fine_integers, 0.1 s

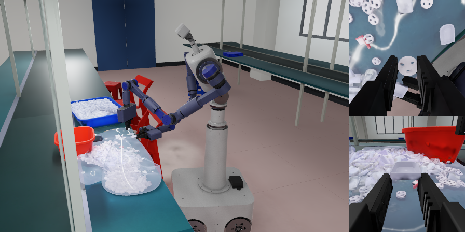R 544 224 62, 84 54 0, 54 -84 1, 21. L 599 189 111, 0 0 -100, -54 -84 0, 16. Base. Camera 428 2064 872, -7 -94 -34, -100 7 0
54433,22422,6157,-19022,-5684,-19014,2078,59909,18922,11090,-30140,8770,61,1590,0,0,0

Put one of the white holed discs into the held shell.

54432,22425,6144,-19021,-5660,-19012,0,58100,21615,12074,-28629,12921,-45,944,3,-5,-7
